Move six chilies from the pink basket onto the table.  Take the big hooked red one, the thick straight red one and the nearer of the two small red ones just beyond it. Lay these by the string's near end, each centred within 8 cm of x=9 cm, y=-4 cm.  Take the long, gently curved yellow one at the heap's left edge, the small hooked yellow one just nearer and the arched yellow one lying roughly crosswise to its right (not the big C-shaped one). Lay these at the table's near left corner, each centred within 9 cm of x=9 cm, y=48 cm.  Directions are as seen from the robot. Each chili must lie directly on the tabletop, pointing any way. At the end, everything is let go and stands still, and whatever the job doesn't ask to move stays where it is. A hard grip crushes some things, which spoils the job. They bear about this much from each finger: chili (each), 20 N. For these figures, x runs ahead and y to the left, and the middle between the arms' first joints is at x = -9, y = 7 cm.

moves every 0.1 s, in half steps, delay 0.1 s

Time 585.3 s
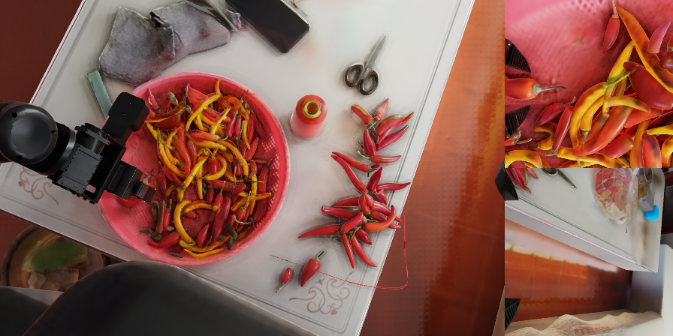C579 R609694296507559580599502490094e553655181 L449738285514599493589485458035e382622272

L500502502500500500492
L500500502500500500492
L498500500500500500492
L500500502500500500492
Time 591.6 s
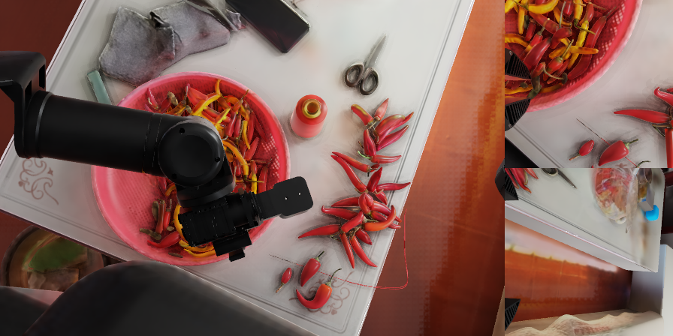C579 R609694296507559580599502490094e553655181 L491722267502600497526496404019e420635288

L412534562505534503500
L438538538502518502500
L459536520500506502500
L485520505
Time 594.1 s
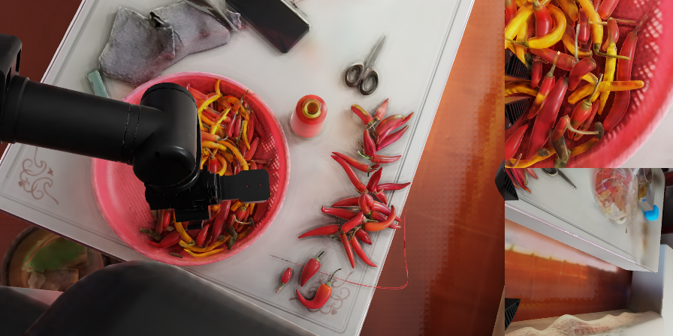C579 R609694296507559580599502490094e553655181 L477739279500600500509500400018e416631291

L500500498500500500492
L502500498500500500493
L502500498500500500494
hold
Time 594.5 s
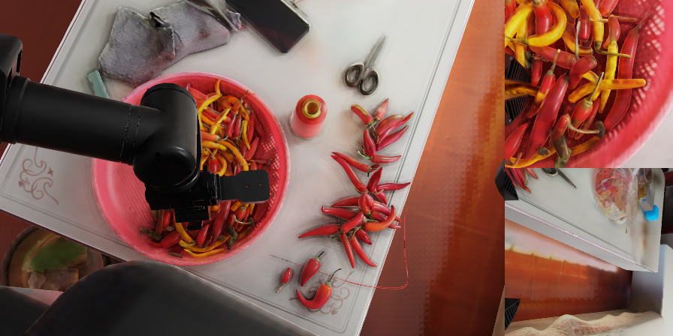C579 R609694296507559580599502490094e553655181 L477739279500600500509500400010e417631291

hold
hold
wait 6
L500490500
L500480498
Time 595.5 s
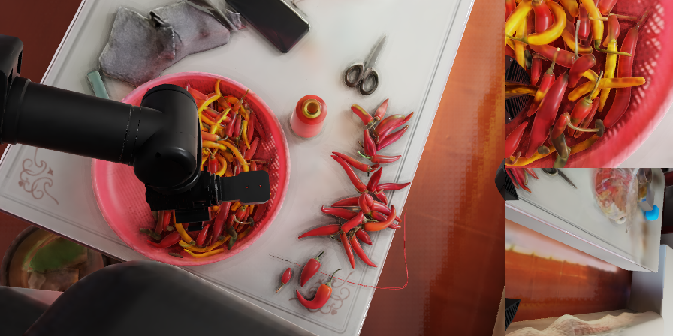C579 R609694296507559580599502490094e553655181 L477739278500600500509500400008e416631291

L498464500
L497454505
L478434512500494500500
L455422519502490500500
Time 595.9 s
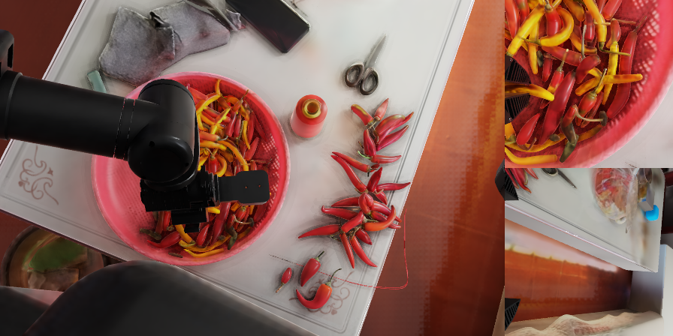C579 R609694296507559580599502490094e553655181 L476731277499600499509499400008e413629291

L417446534502478500500
L393474535502470498500
L373494537500466500500
L373498530500466500500
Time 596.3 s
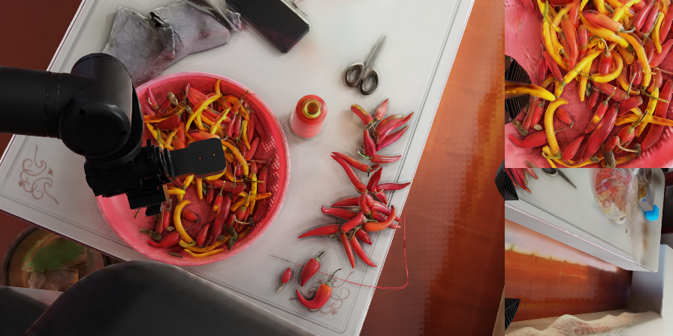C579 R609694296507559580599502490094e553655181 L458722284500600500526500403008e395619288

L374498534500464500500
L372498533500464500500
L371498537500466502500
L370500535500466502500
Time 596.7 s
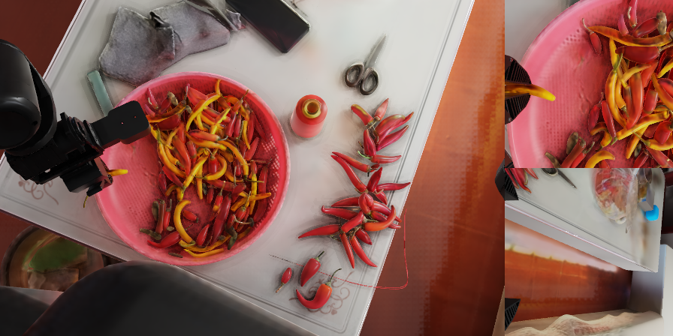C579 R609694296507559580599502490094e553655181 L433722290501600500549499413008e378605279

L371502537500464502500
L366502534500464502500
L384524531500470502500
L397546526500476502500
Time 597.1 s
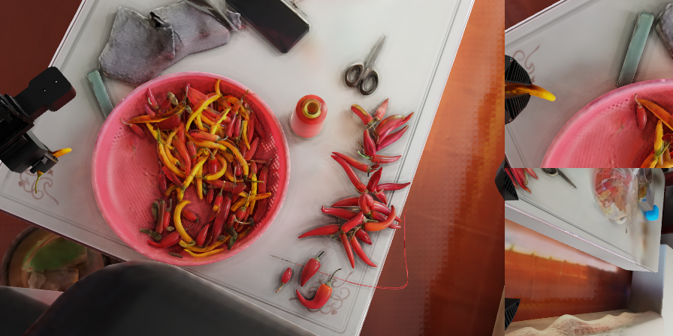C579 R609694296507559580599502490094e553655181 L409723298501600500569499427008e370595272

L437564512498486502500
L462572503498494502500
L491556498
L489534496e506528497
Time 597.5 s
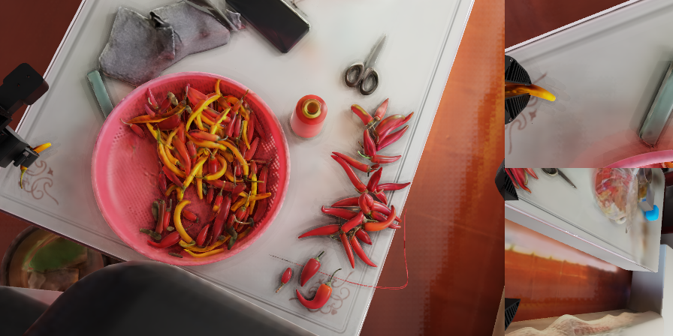C579 R609694296507559580599502490094e553655181 L397736300500600500575500434008e371600272

L496522501e503520493
L500518498
L497510496500500500508
L498502500502500500508
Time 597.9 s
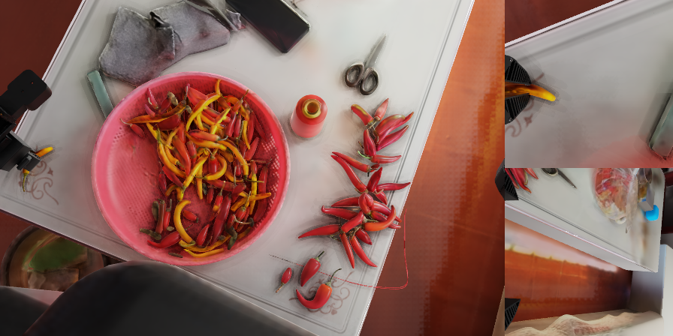C579 R609694296507559580599502490094e553655181 L397739300500600499575500434009e372603272

L498500502500500500506
hold
hold
hold
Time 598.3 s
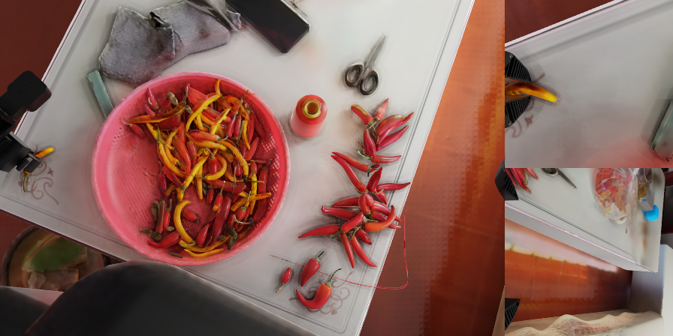C579 R609694296507559580599502490094e553655181 L397740300500600499575500434015e372603272

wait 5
L500482500
L500464500
L512432498502498500500
L525410493502496500500
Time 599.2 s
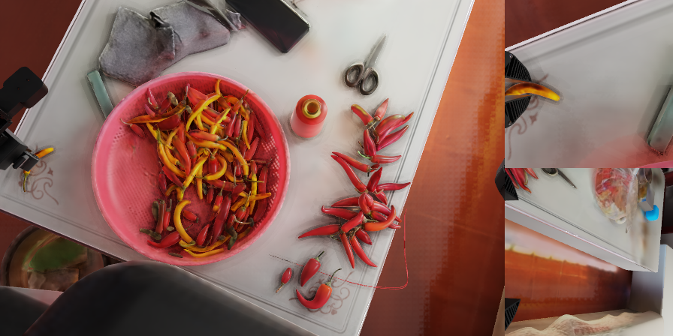C579 R609694296507559580599502490094e553655181 L397733300500600499575500434015e371599271

L568428483500492500500
L601456474500490500500
L627482461499488496500
L625494462500488498500
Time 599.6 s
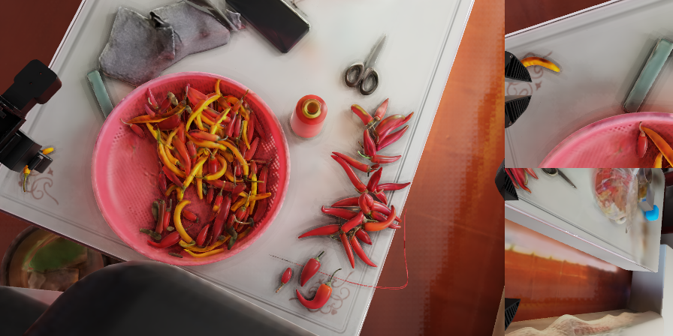C579 R609694296507559580599502490094e553655181 L411723296499600500580501440015e370596271

L627500459500486498500
L627500459500486498500
L624502456500486498500
L626502455500488498500e541586500
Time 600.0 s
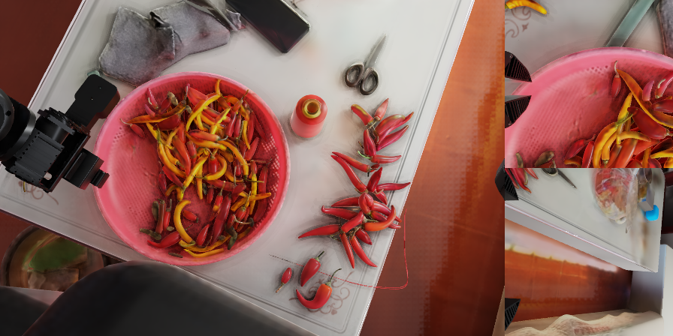C579 R609694296507559580599502490094e553655181 L436722289499600501586501449015e375607275

L608522457498490498500e548592493
L594540461498490498500
L556546475
L535540483
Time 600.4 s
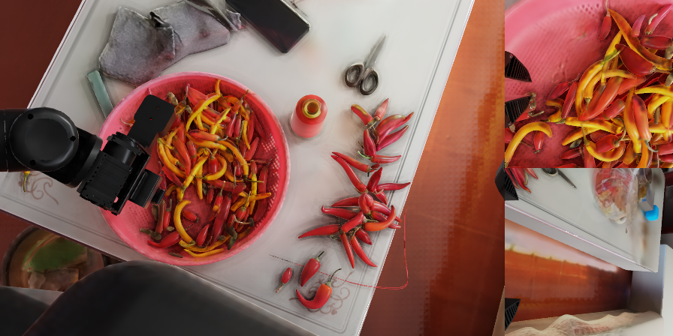C579 R609694296507559580599502490094e553655181 L457727282500600500589500455015e384623275

L509524492
L501508494
L497502496
L497502496
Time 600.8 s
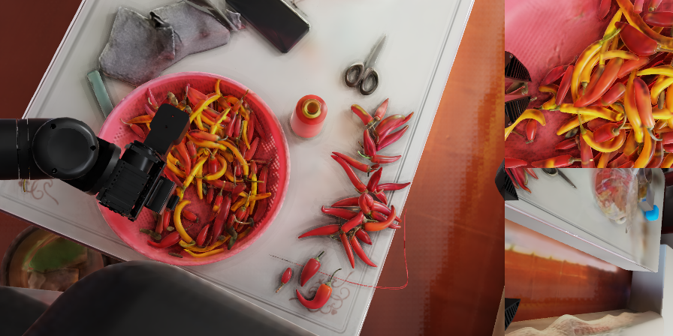C579 R609694296507559580599502490094e553655181 L460731281500600500589500455015e388627275

L497502496
L497502496
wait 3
L501504504
L503508507
L503506507
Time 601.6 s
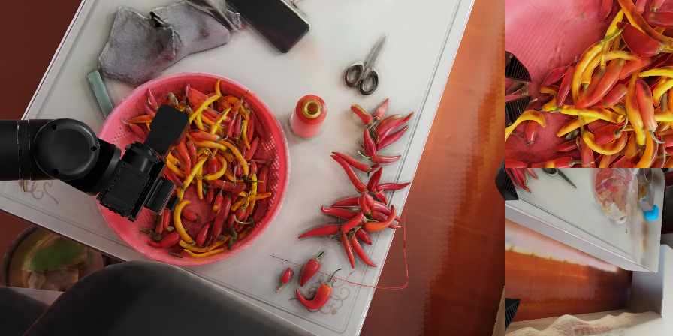C579 R609694296507559580599502490094e553655181 L460732281499600500590501456015e388628274

L506506509
L506508509
L506508509
L505508507
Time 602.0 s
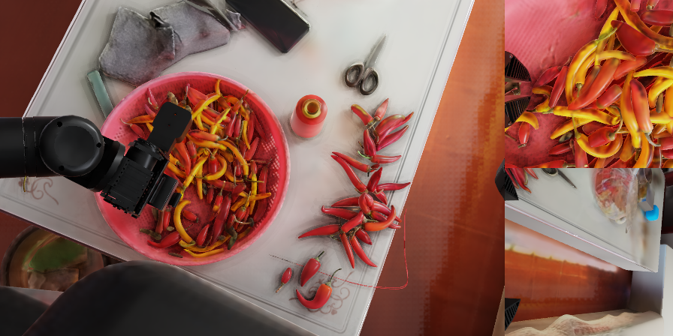C579 R609694296507559580599502490094e553655181 L460733283499600500590501456015e390629275

L505510507
L505510507
L503510504
L502510502
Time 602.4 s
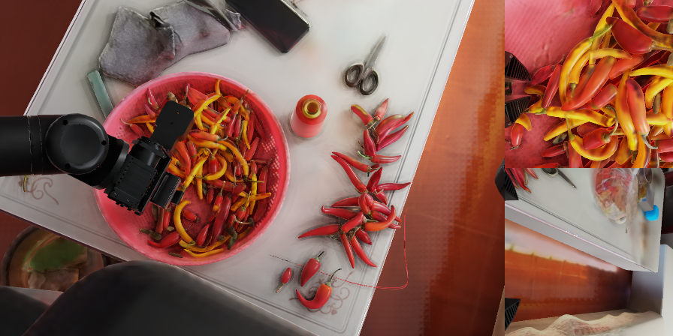C579 R609694296507559580599502490094e553655181 L461735284499600500590501456015e391630275

L502510500
L502512500
L500514500
L500512500
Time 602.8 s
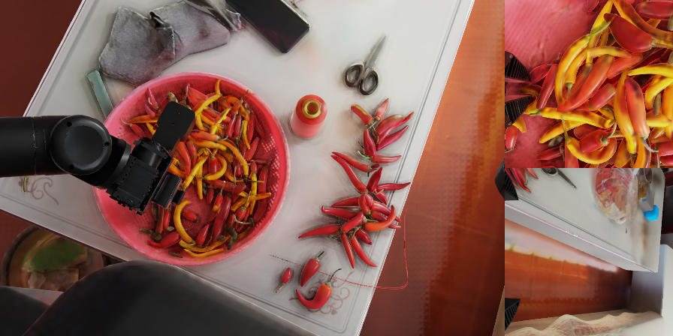C579 R609694296507559580599502490094e553655181 L461737284500600500590501455015e392631275

L500510500
L502506500500500498495
L500504498500500500495
L500502498500500500494
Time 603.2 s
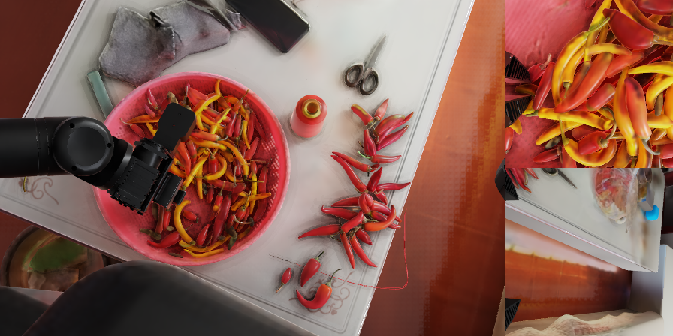C579 R609694296507559580599502490094e553655181 L462739284500600500590500455013e393631275

L500500498500500500495
L500500500500500500495
hold
hold
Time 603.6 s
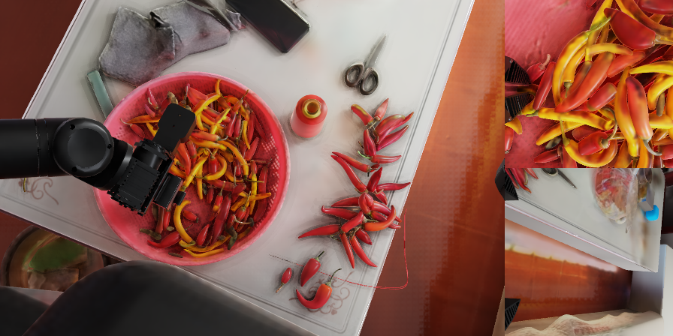C579 R609694296507559580599502490094e553655181 L461739284500600500590500455006e393631275

hold
hold
L500500500500500500506
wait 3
L495490493
L489480486
L486450489
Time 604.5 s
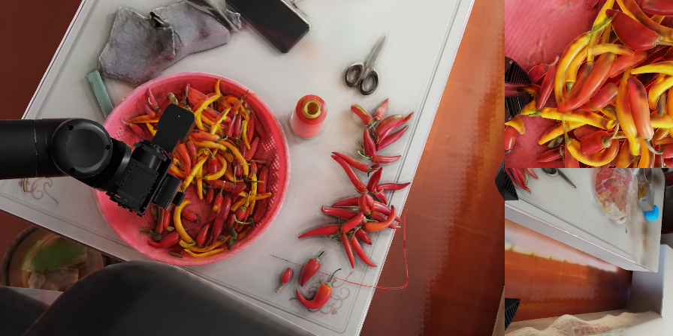C579 R609694296507559580599502490094e553655181 L460737283500600500589500455005e390629275

L485424497
L459424508500496498500
L429434512502492498500
L394464512502486500500
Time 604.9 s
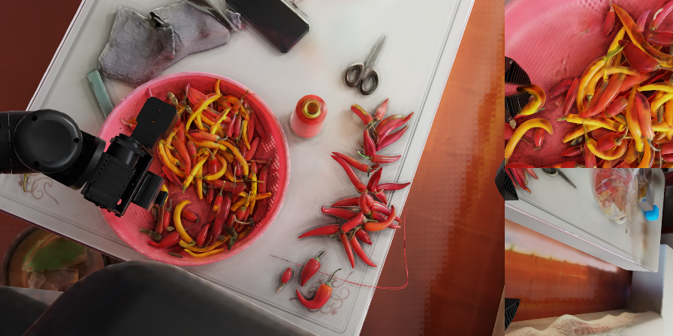C579 R609694296507559580599502490094e553655181 L451724283500600500591500458005e381618274

L381488507500484500500
L367498509498482502500
L369498509500484502500
L369500509500484502500
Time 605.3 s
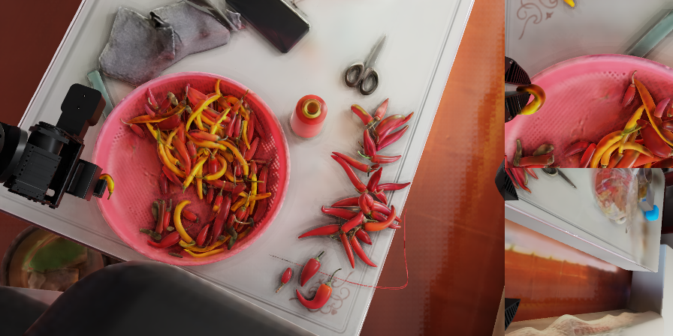C579 R609694296507559580599502490094e553655181 L430722285501600500595499468005e371603270

L369504505498482502500
L385528508501486504500
L403550506501490504500
L445566498498494500500
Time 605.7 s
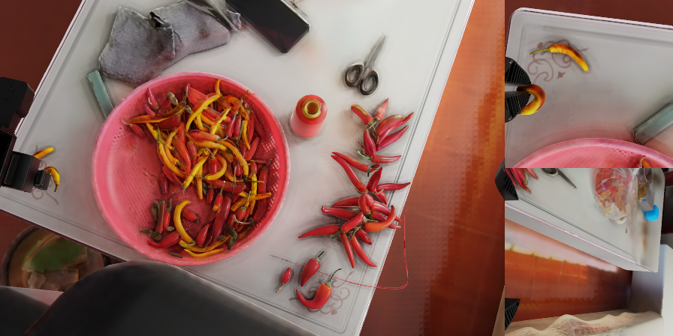C579 R609694296507559580599502490094e553655181 L407725287500600500598500478005e367592267

L469572500
L491554498
L493532497
L498520500
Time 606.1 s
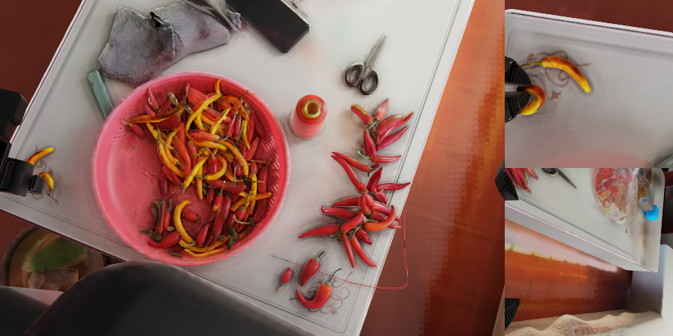C579 R609694296507559580599502490094e553655181 L401737287500600500598500480005e368599267

L502518500
L500510500500498500514
L500502500500498500507
hold
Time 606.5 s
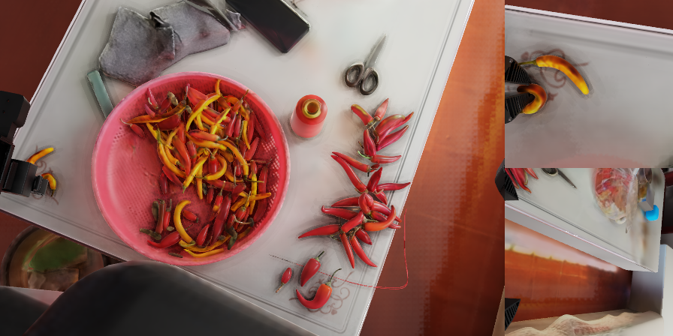C579 R609694296507559580599502490094e553655181 L401740287500600500598500480010e369602267

hold
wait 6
L500482500
L500462500
L513430504502496498500
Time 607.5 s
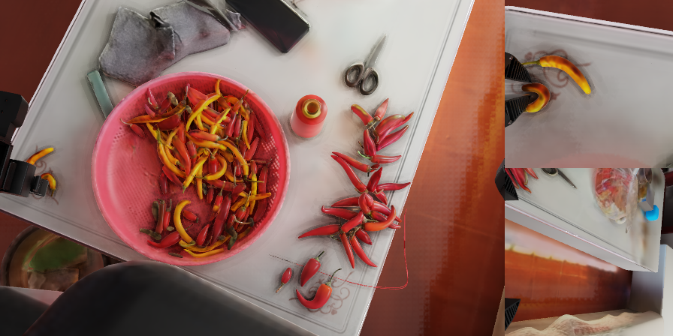C579 R609694296507559580599502490094e553655181 L401737286500600499598500481012e369599267

L530410508501492496500
L575430518503480485500
L611458525504470479500
L629482524503466475505
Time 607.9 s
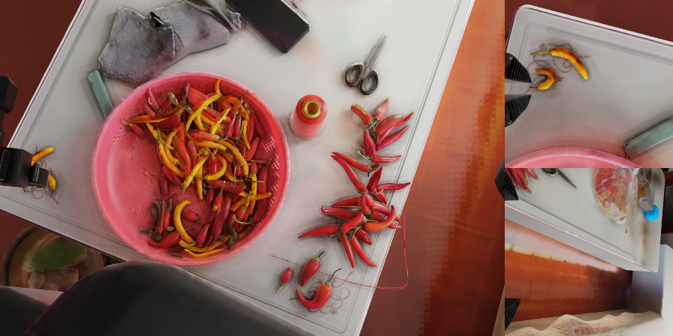C579 R609694296507559580599502490094e553655181 L410724288506600501600494492012e367591267

L636494527503464473505
L635498525503462475500
L635498525503462475500
L626508521502468477500
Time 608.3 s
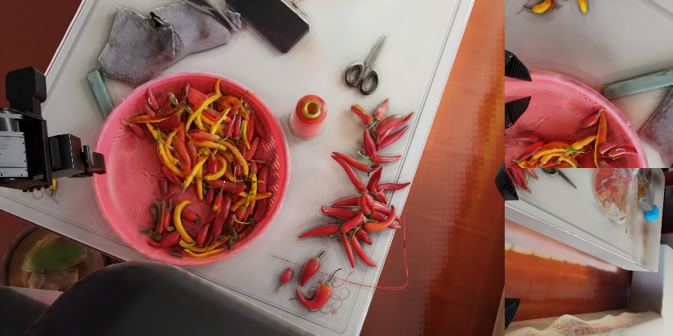C579 R609694296507559580599502490094e553655181 L437722294523597507595476519016e369599268

L614520519501474482500
L580526513500484490500e529576490
L551528511501494496500e524560487
L519520504
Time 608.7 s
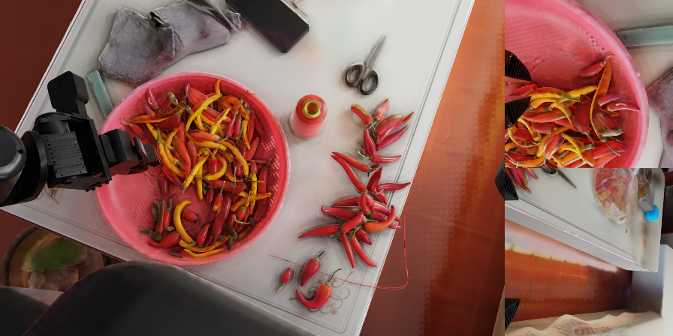C579 R609694296507559580599502490094e553655181 L457726297532594512588466533016e374613268

L506508501
hold
hold
hold
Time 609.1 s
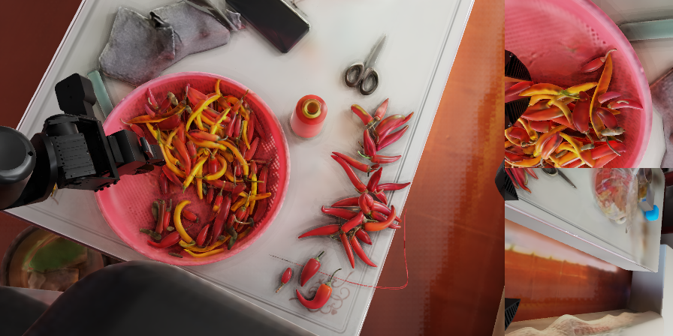C579 R609694296507559580599502490094e553655181 L458727298532594513588466534016e375616268

hold
L501504506
L500506508
L500506510
L500506510
L500508512
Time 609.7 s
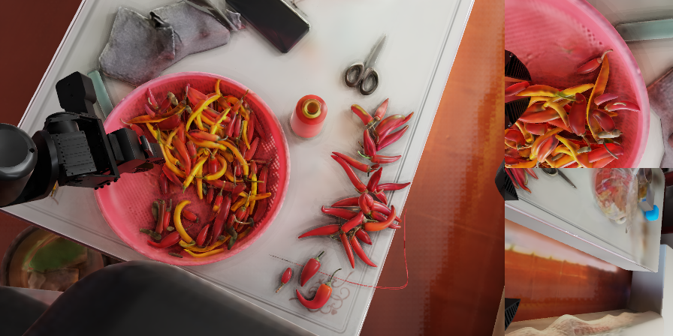C579 R609694296507559580599502490094e553655181 L458729299531594512588466533016e376617268

L500506512500498498500
L502508510
L504510509
L503508507
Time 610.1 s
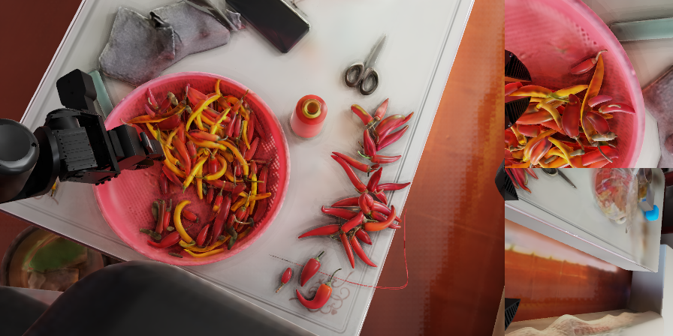C579 R609694296507559580599502490094e553655181 L457731300532594512588466534016e377618268

L505508505
L505512503
L507510503
L504510501
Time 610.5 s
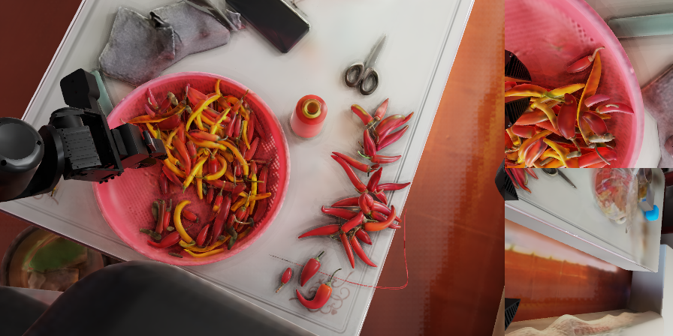C579 R609694296507559580599502490094e553655181 L458733301532594513587466534016e378620268

L507512503
L504512501
L504510501
L504506501500500500495
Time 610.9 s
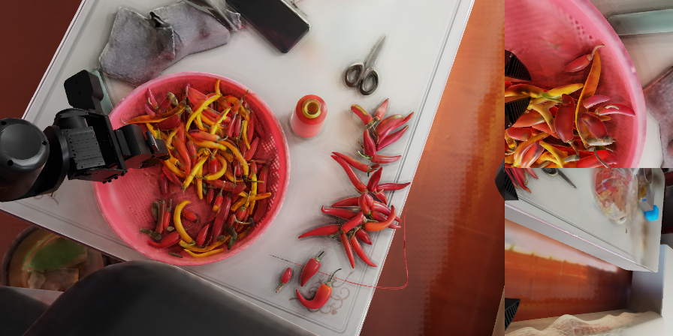C579 R609694296507559580599502490094e553655181 L459735302532594513587466534016e379622268

L504502499500500500495
L500500500500500500493
L500500498500500500494
L500500498500500500495
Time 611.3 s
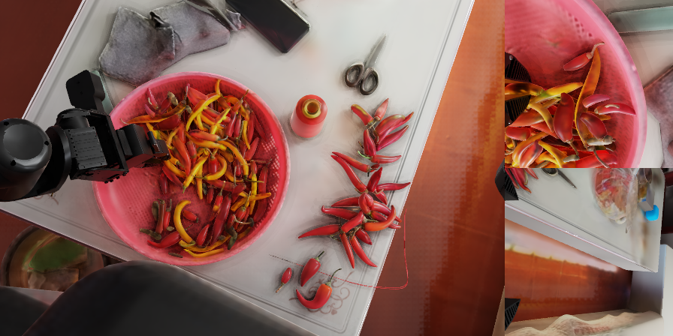C579 R609694296507559580599502490094e553655181 L459735302532594513587466534011e379622268

hold
hold
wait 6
L493494505
L485488509
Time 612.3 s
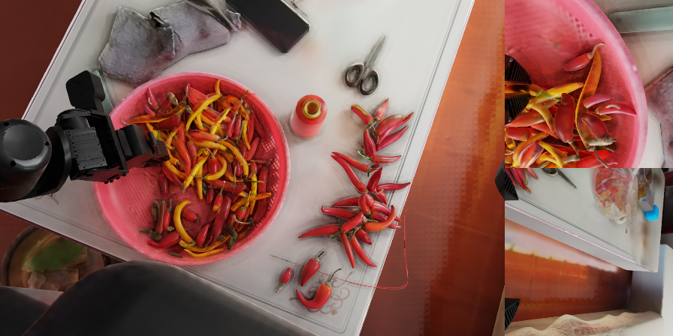C579 R609694296507559580599502490094e553655181 L459735302532594513587466534009e379622268

L482486512
L482484512
L481462510
L481440508
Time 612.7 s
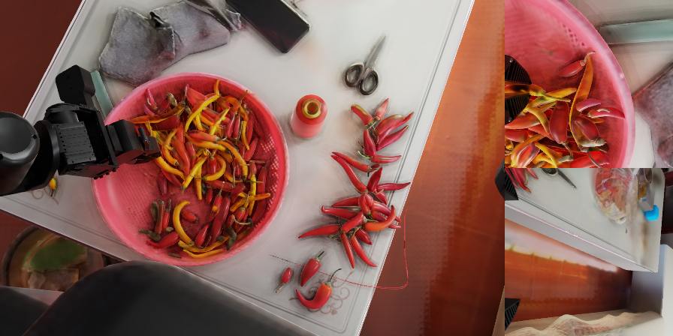C579 R609694296507559580599502490094e553655181 L455732303532594512588466535008e377617269

L457432500495518497500
L433436489491536496500
L407460495491544498500
L405486492489548496500
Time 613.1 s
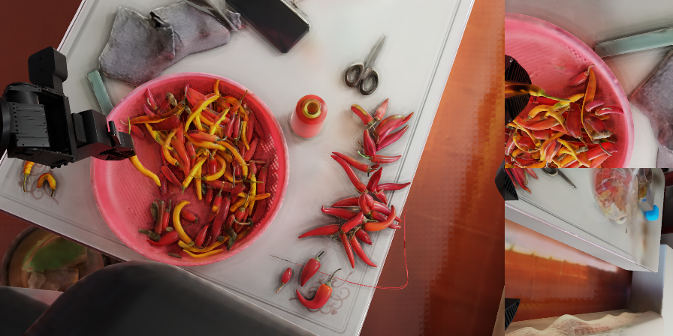C579 R609694296507559580599502490094e553655181 L445720300535594502592465520008e371604270

L398502491487550496500
L395504496487550496500
L414530498489540496500
L433558501491530498500
